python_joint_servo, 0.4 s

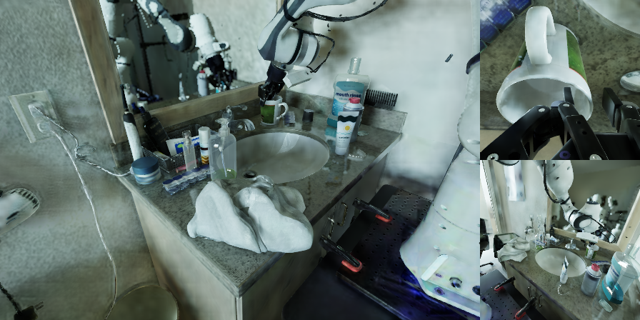R joints -14 24 -6 -112 23 159 -39, 671 -243 101, 42 -4 -91, 3 100 -3, 36. Camera 65 528 396, 61 -62 -50, -72 -69 -2
arm.servo_j([-0.246, 0.411, -0.110, -1.963, 0.397, 2.772, -0.682])
arm.gripper.move(0.036)

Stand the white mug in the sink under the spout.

arm.servo_j([-0.255, 0.438, -0.095, -1.949, 0.413, 2.789, -0.696])
